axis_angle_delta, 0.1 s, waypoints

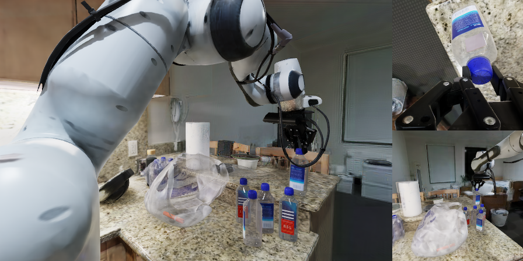R 774 -163 306, 30 -12 -95, 46 89 3, 31. Camera -67 -265 435, 81 59 -7, 59 -81 -1

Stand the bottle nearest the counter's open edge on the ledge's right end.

position: 0.7 -0.9 -0.7; rotation: -0.73 0.17 -0.67 2.8; gripper: 0.1
